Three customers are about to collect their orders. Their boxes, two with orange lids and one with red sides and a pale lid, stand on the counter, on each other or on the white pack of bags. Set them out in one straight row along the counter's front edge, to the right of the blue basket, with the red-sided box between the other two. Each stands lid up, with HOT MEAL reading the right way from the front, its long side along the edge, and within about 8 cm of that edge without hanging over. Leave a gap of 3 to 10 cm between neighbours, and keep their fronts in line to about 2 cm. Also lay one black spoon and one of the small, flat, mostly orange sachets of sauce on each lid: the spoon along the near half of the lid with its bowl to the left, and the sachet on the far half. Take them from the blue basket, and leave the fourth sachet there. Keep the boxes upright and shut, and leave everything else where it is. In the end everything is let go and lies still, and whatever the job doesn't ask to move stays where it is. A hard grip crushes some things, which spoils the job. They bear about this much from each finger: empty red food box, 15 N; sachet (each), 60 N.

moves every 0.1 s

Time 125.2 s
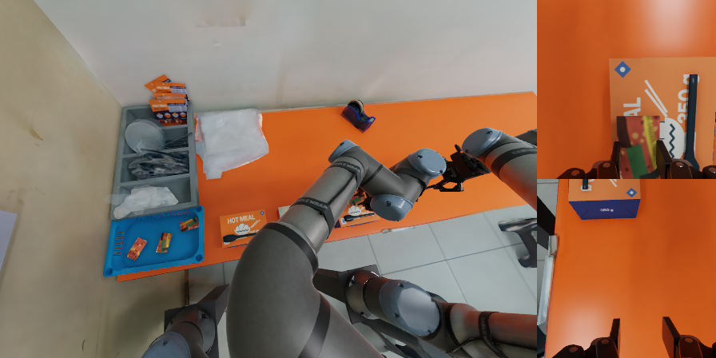C567 R667659321467594494483500598041 L603669305500600500518500402034

L501502498
L500502499
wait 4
L499504501
L499509501
L500512501
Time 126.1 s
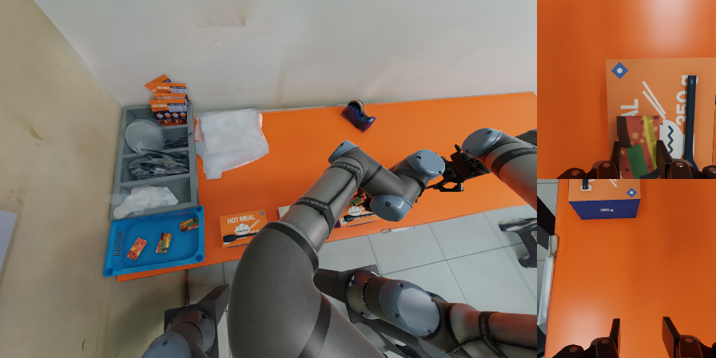C567 R667659321467594494483500598041 L603671305500600499518499402034

L500514501
L500514501
L500513501
L500511500
L500509500
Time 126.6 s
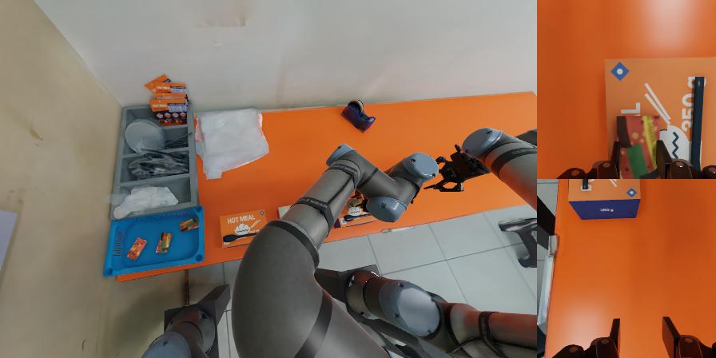C567 R667659321467594494483500598041 L603675305500600499518499402034

L499507500
L499505500501500500518
L499504500501500500518
L500503500500500501518
L500501500500500501518
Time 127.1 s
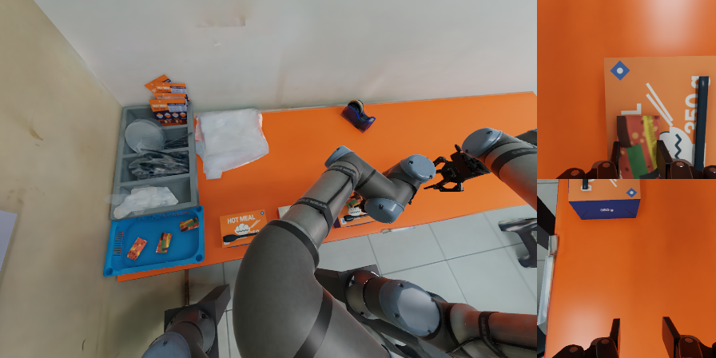C567 R667659321467594494483500598041 L603676305500600500518500402043

L500501500500500501517
hold
L501497501
L500495501
L500489500
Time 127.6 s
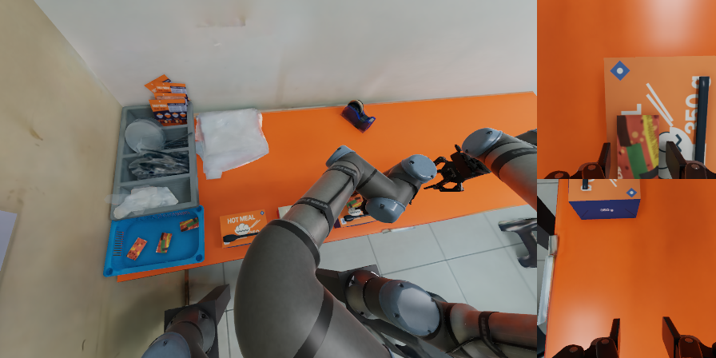C567 R667659321467594494483500598041 L603676305499600500518500402052

L500484500
L500481500
L501482500
L501487500
L500491500
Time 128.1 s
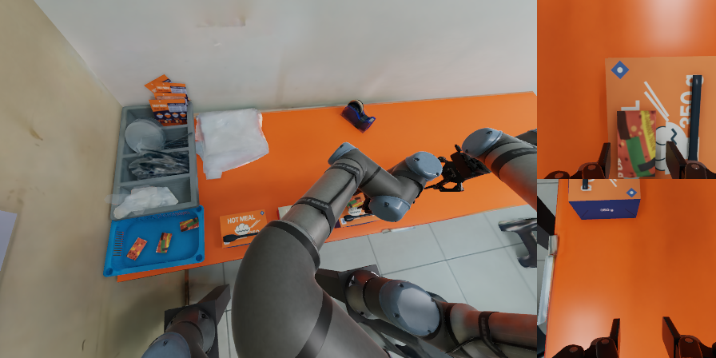C567 R667659321467594494483500598041 L603673305499600499518500402052

L500494501
L500495501
L500496501
L500496501
L500497500
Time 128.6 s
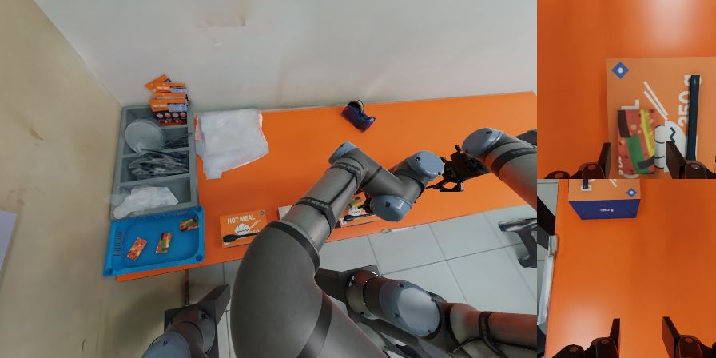C567 R667659321467594494483500598041 L603671305499600500518500402052

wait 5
L500502500
hold
hold
hold
L495501503
L482498513500497500500
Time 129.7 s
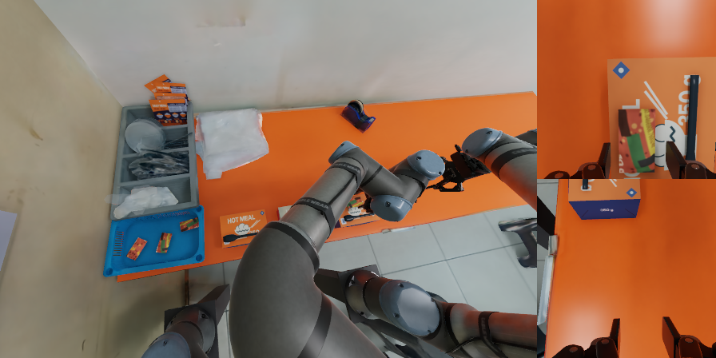C567 R667659321467594494483500598041 L603671305500600500518500402052

L461495527500494500500
L434489543500490500500
L404482557500486499500
L374479567500482499500
L394482553500485499500
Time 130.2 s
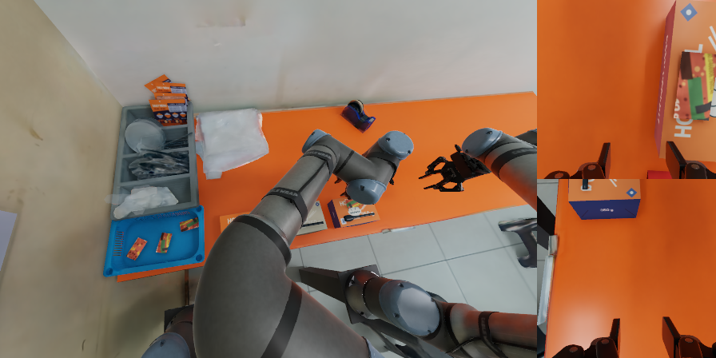C567 R667659321467594494483500598041 L581668319500600499529499404052

L373481553501483500500
L405486536501487500500
L377484536501483500500
L348483532501479500500
L372486524500482500500
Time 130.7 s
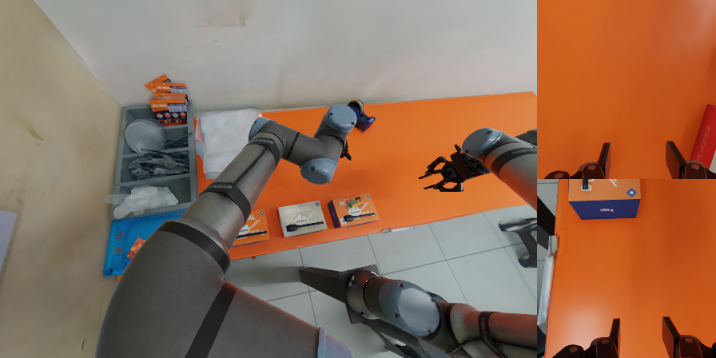C567 R667659321467594494483500598041 L545664331500600500545500411052

L346485516500479500500
L386489508500484500500
L361490497500480500500
L395492495500485500500
L368493482500480500500
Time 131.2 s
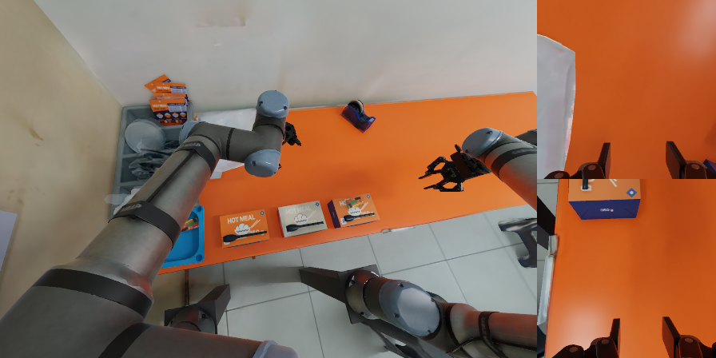C567 R667659321467594494483500598041 L506661334500600499561499421052

L400495483501485500500
L376497467501480500500
L360500449501476500500
L385500455500479500500
L377504438500476500500
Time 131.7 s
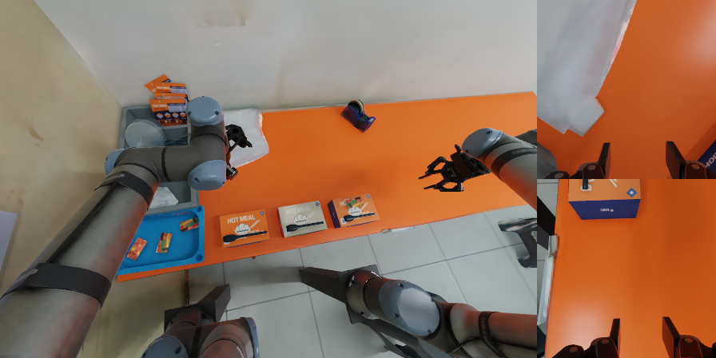C567 R667659321467594494483500598041 L469660324500600500576500435052

L380508424500474500500
L407507436500479500500
L408511423500477500500
L416515415500476500500
L421519406500474500500
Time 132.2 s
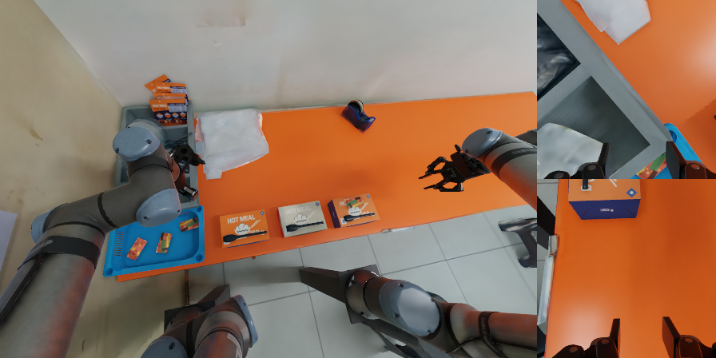C567 R667659321467594494483500598041 L438663302500600499590499456052

L430523402500474500500
L443525405500475501500
L456525413501477501500
L468523426500480501500
L478519440500484500500
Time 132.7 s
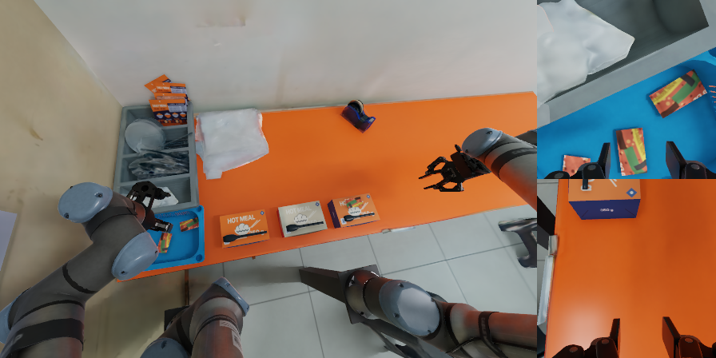C567 R667659321467594494483500598041 L421670275500600500598500479052

L486515457500488500500
L492509473500493500500
L496505485500496500500
L498502493
L499501497
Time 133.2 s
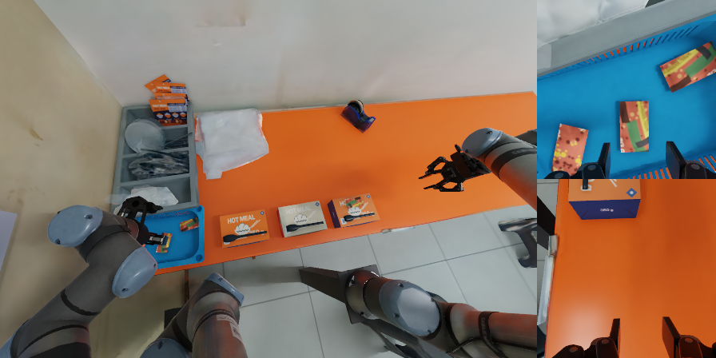C567 R667659321467594494483500598041 L419673267501600500599499487052

hold
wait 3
L500508500
L499525500
L500542500
L501546499
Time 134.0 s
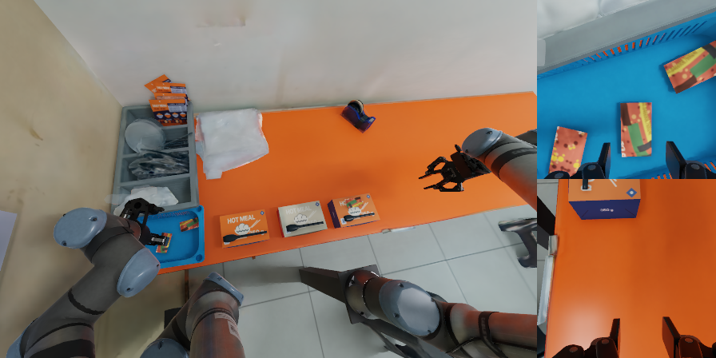C567 R667659321467594494483500598041 L418678267500600500599500487052

L501537499
L502525498
L501514499
L501507499
L501504499
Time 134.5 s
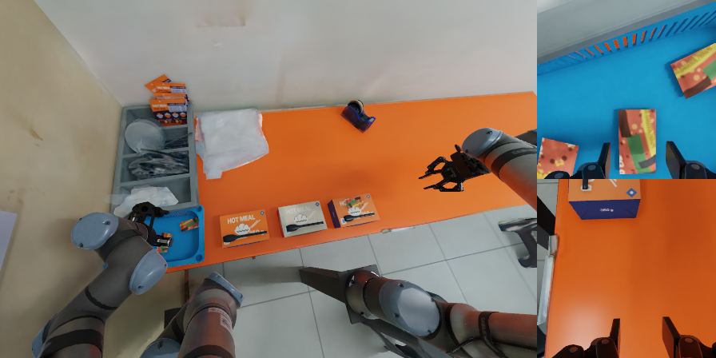C567 R667659321467594494483500598041 L419685266500600500599500487052

L501502500
hold
hold
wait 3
L499505500
L499511500
